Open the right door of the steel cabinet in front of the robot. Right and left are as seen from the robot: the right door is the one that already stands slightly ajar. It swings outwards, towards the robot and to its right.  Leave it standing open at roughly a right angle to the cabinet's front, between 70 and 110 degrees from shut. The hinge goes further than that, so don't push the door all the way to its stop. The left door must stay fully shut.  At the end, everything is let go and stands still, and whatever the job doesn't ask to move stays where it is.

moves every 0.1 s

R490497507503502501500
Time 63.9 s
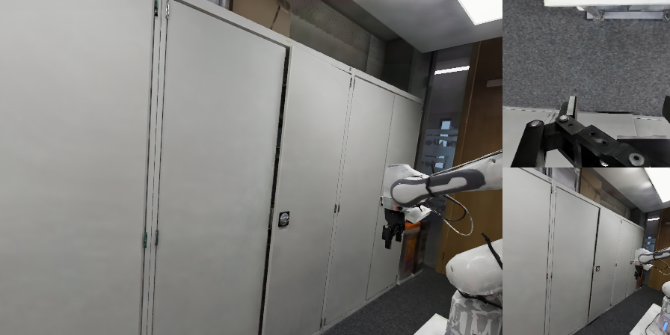C505 R658595497516598508420518443088e696505384

R481493513506503502500
R469489521509505503500
R460487526511506504500
R455485530511507504500
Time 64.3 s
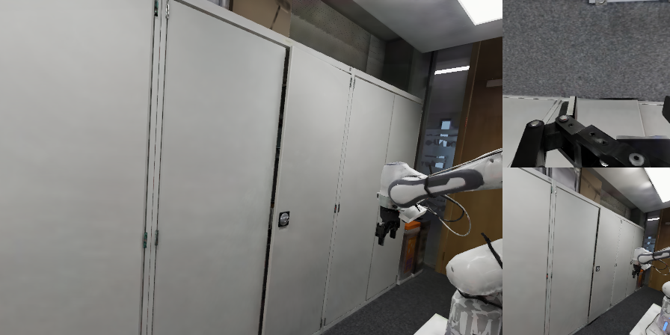C505 R651593501514598516417521448088e695505384

R463488525508506504500
R463488526508507504500
R461487528509507504500
R457486531510508505500
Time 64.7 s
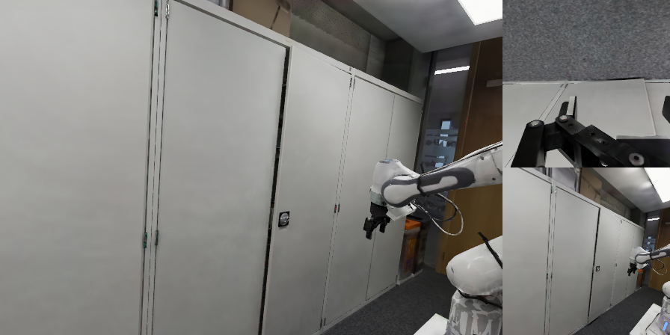C505 R641589508512596525414523454088e692502388

R464488526508506504500
R464488527508506504500
R463487529509507504500
R460485533511508504500
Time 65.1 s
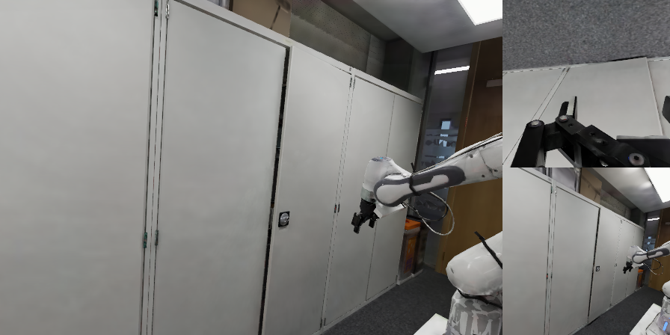C505 R631586514509594533411522461088e688500392

R468488529509507502500
R469488531510507502500
R467487533511507502500
R463485536513507502500
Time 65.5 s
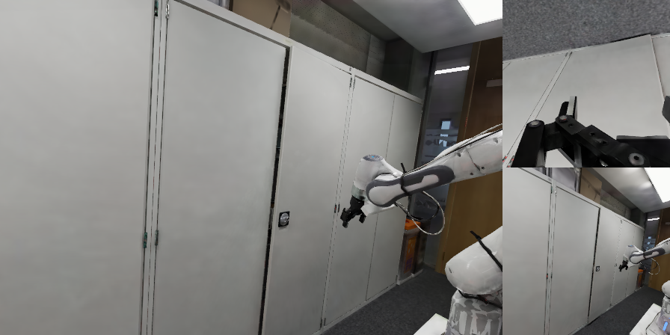C505 R621582520508591542408523469088e683498396

R469487531510506502500
R467487532510506502500
R466486534511507503500
R461484537512507503500
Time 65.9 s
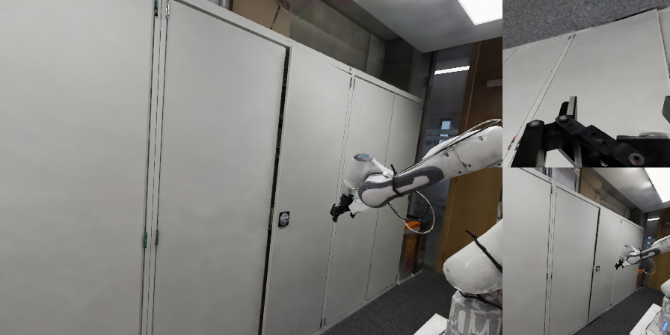C505 R612579526509586550406523477088e677497401

R467488531510506503500
R465488532510506503500
R464487534511506503500
R460484536512507504500
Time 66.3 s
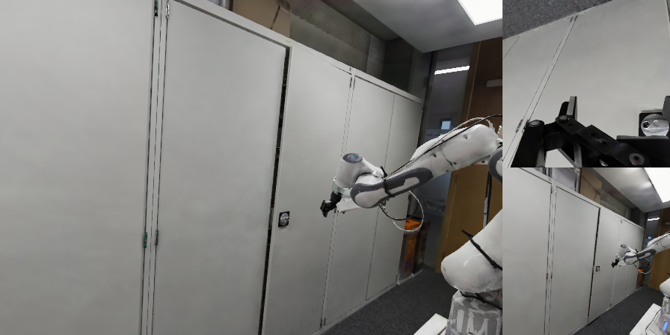C505 R603575533510581558404523485088e672496406

R466487531509505504500
R464487532509505504500
R462486534510506504500
R458484536512507505500
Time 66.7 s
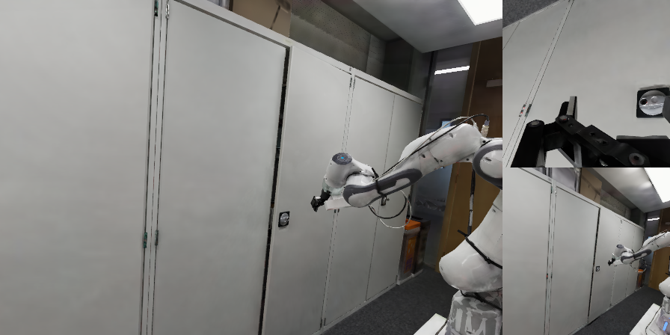C505 R593572540510575566403521492088e667495414

R465488530509506504500
R465488531509506503500
R465486533510507503500
R461483535512508504500
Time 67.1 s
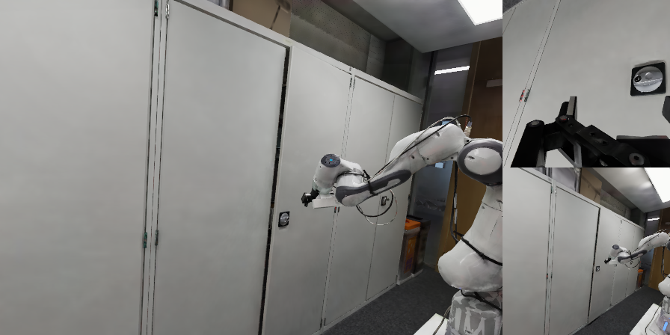C505 R584568546511568573402518498088e663495423

R467486530509507503500
R465486531509507504500
R463485533510507504500
R459483535512507504500
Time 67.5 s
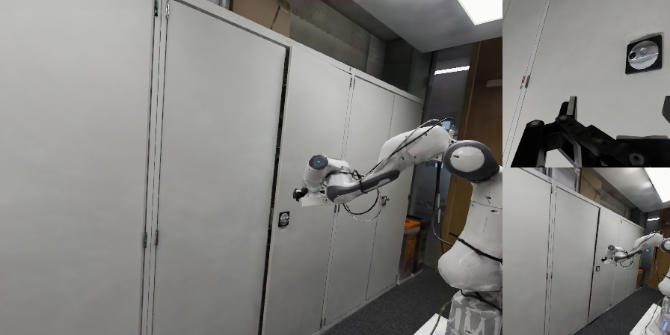C505 R575564553513560579401515506088e660497433

R464488529509506504500
R462489529509506504500
R461487531510507504500
R457484533511508505500
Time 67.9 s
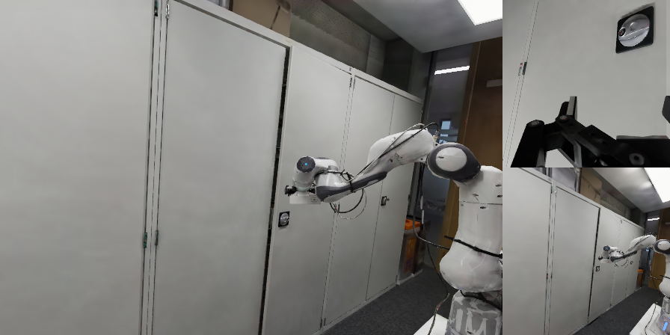C505 R566561560516553584401511512088e656501444

R463488528509507504500
R464490527508506504500
R468490527508506503500
R471489526508506503500
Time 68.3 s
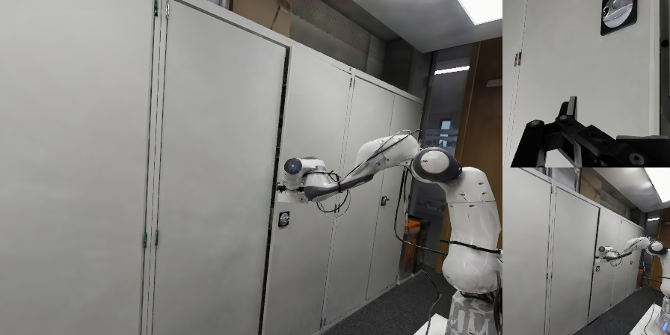C505 R557558566518546587402506517088e650506453

R475490523507505503500
R479491520506505503500
R482491518506504502500
R485491516505504502500
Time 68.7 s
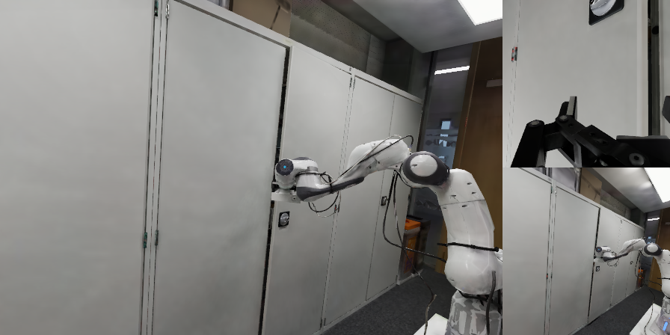C505 R551557570520543588402503520088e645511458

R487492514505504501500
R488492513505503501500
R491493511504503501500
R491494510504503501500
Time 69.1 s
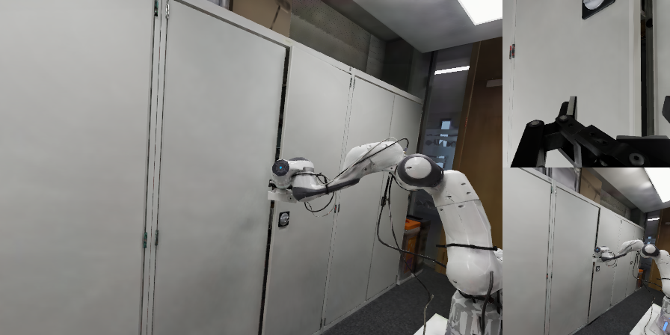C505 R549556572520541589402501522088e642513460

R491493510504503501500
R492493510504503500500
R493494508503502500500
R495495507503502500500
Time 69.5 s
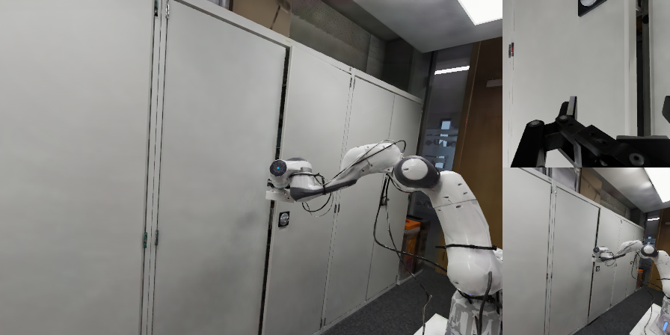C505 R547555573521540589403501523088e640515461

R497495506502502500500
R498494506502502500500
R499494505502502500500
R498496504
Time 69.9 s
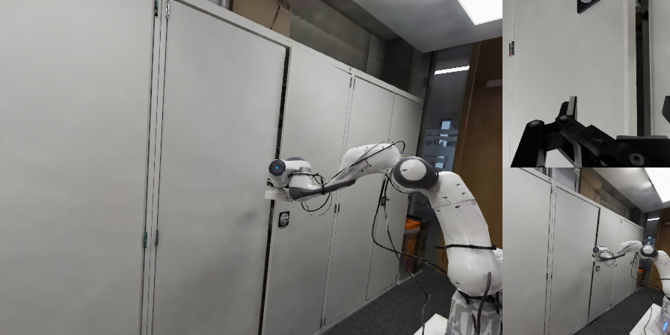C505 R547554574522539590403500524088e640516461

R499498503
R499499502
hold
hold
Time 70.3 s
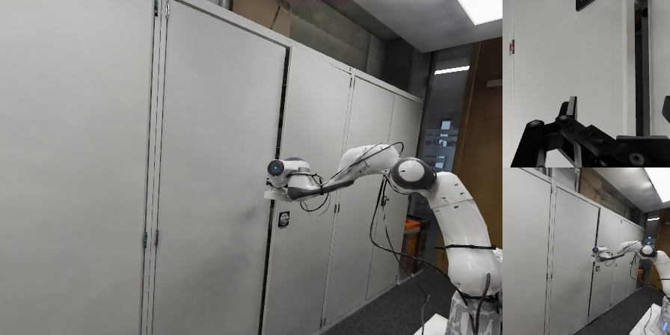C505 R546554574523538590403500525088e639517462

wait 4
R503500507
R506500516
R507500523
R506501527
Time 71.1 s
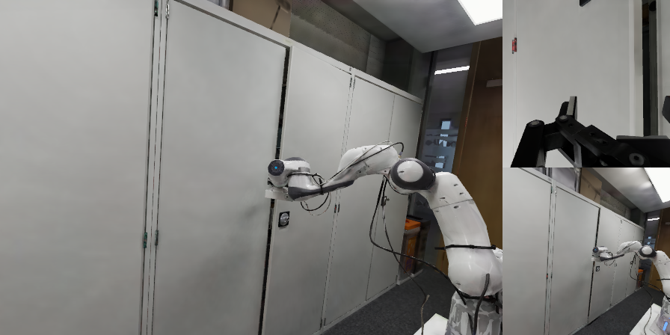C505 R549554578525537590404500527088e639517462

R503502527
R501503526
R499502524
R498502523
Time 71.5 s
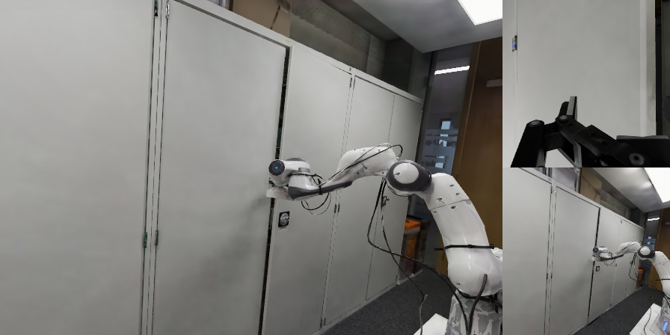C505 R551554584526537589404500528088e638520465

R498501521499497500500
R498501521499497500500
R498501520499497501500
R498501519499497501500
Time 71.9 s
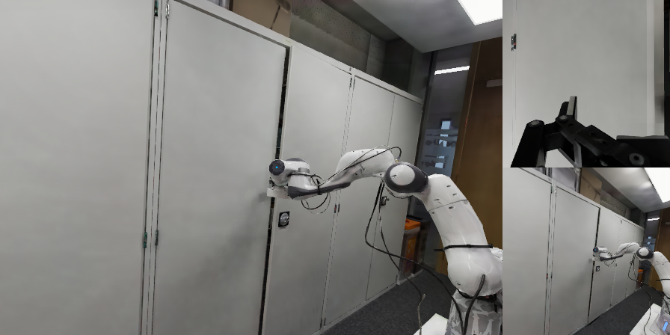C505 R552554588526537589404501528088e638522467

R499501517499497501500
R500501515499496501500
R502501511499496501500
R505500507499496500500
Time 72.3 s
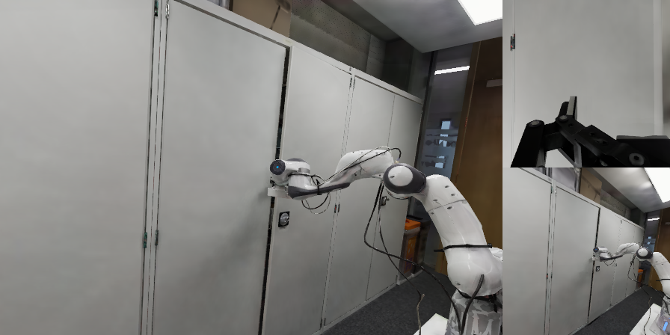C505 R553554591526537589404500528088e638522468

R506500501499496500500
R507500495499496500500
R512500487499496500500
R517500480499496500500
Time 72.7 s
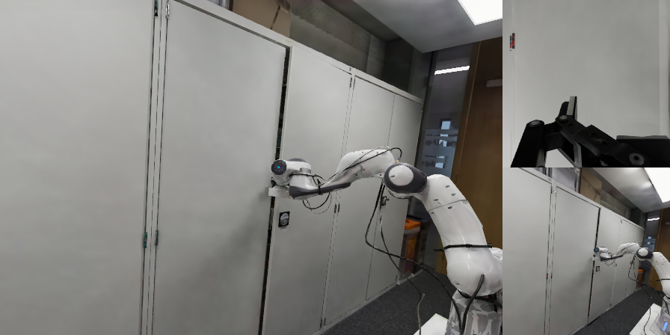C505 R555554592526537589404501527088e639521467

R526500471499497500500
R533500464
R540501457
R546501453
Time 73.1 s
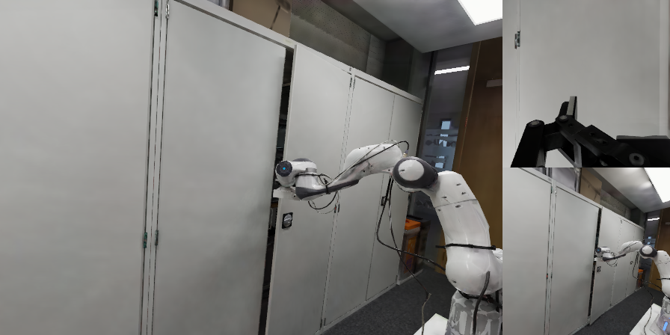C505 R560554586525536590404501526088e644514462

R544502456
R547503455
R548504455
R550506454498499502500
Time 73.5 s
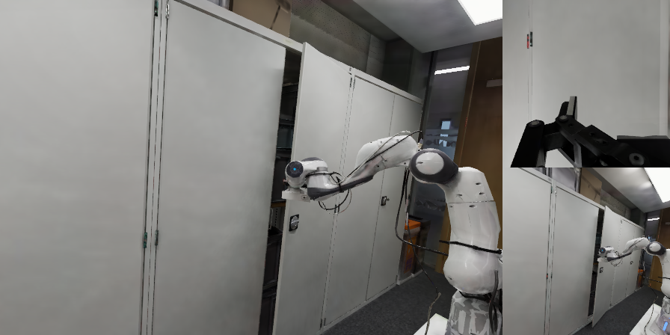C505 R569552576525536590403501526088e651506452

R541507462
R543507462
R545508462
R549509460498499502500
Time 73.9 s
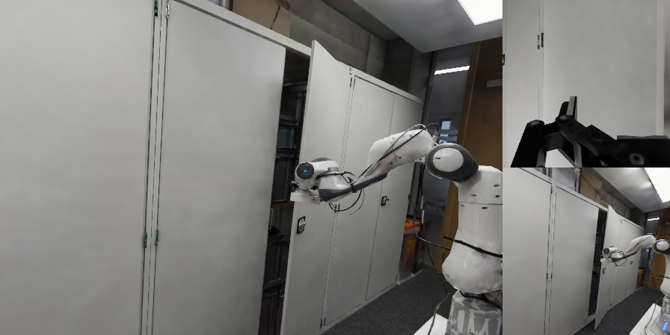C505 R578552568525536590403501526088e657500442

R542508467498499502500
R545508466498499502500
R548508465498500502500
R552509463497500502500
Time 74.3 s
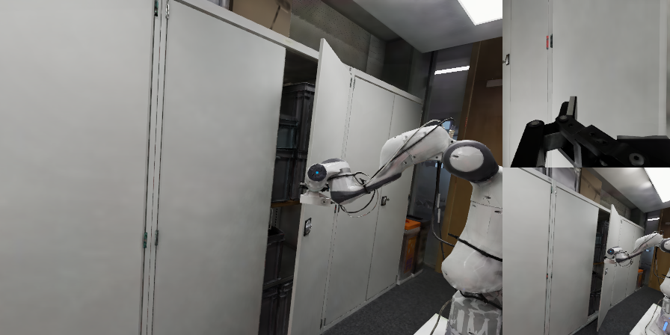C505 R587552562524535590403501525088e661496431

R544508468498500502500
R548508468498500502500
R550509467498500502500
R554510466497500503500
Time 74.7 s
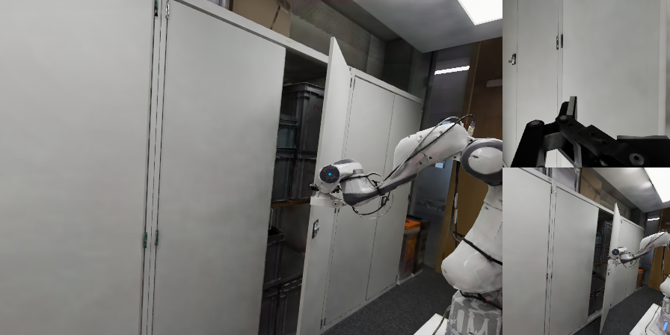C505 R597551555524535590403502525088e666495420

R544510471497500503500
R547509471498501502500
R550509470
R553511469497500502500
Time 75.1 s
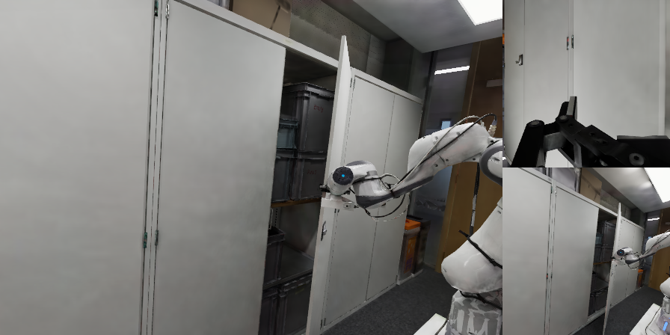C505 R608551550524535590403501525088e671495409

R544511474497500502500
R547510473497500501500
R549510473
R553511472497499501500
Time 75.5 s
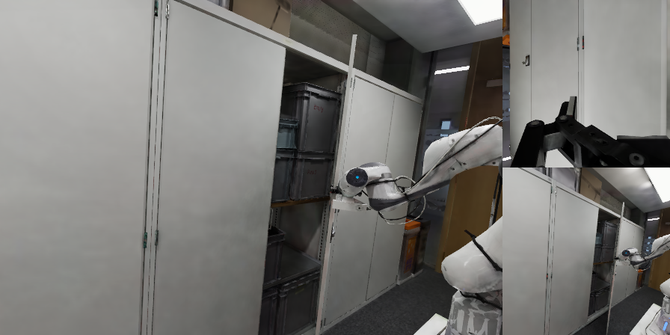C505 R619551545524535590403501526088e676497399

R542510476497499501500
R546510475
R548510476
R551511475
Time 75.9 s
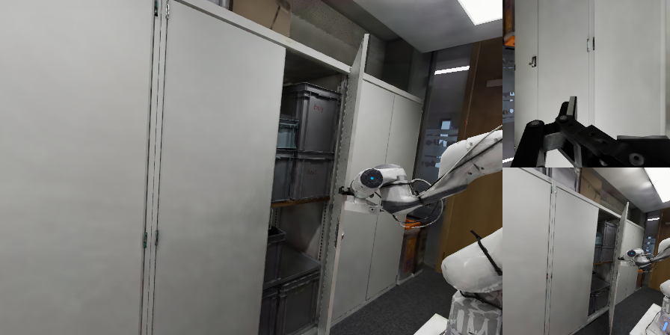C505 R630551541525536590403501526088e680500390

R540511479
R543510479
R545510480
R550510481
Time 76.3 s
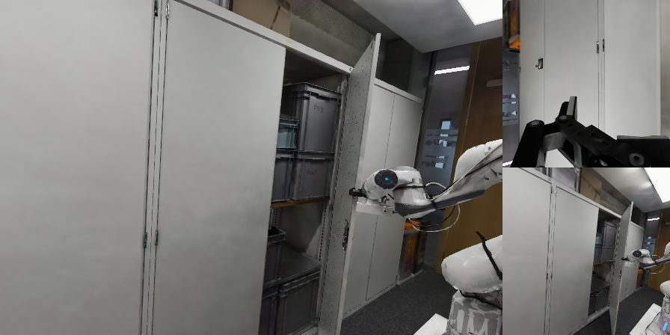C505 R641551538525537589404500526088e685504383

R554510481
R556510481
R558510482
R558510483
